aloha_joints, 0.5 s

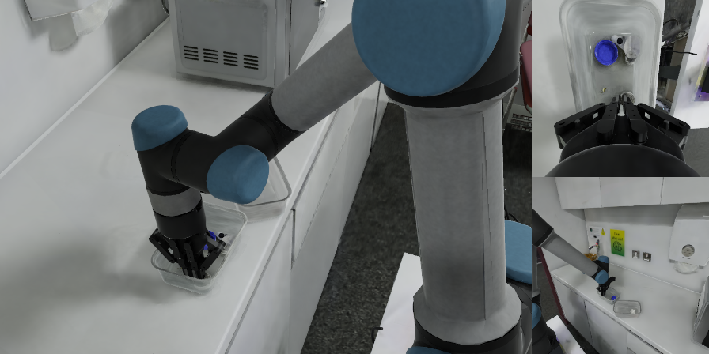R joints -191 -75 125 -134 -91 77, 453 45 25, -11 0 -99, -99 -3 11, 7. Camera 79 621 786, 30 -71 -64, -92 -39 0
[-3.330, -1.311, 2.177, -2.333, -1.589, 1.352, 0.08]

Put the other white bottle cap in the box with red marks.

[-3.411, -1.473, 2.086, -2.112, -1.597, 1.149, 0.00]
